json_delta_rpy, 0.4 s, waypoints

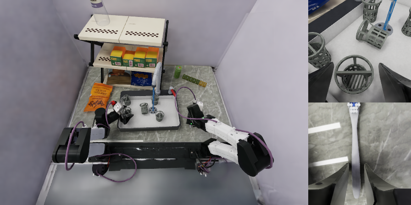R 217 -254 18, 58 -13 -80, -21 -98 1, 28. L 267 176 84, 62 -77 -15, -78 -62 0, 81. Camera -131 33 864, 51 -3 -86, -3 -100 2

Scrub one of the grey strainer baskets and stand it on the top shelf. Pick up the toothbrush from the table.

{"right": {"position": {"x": 2.3, "y": 0.8, "z": -0.1}, "rotation": {"roll": 0.2, "pitch": -0.6, "yaw": 0.0}}, "left": {"position": {"x": 1.8, "y": 2.3, "z": -0.6}, "rotation": {"roll": -0.6, "pitch": 0.2, "yaw": 2.1}, "grip": 0.92}}
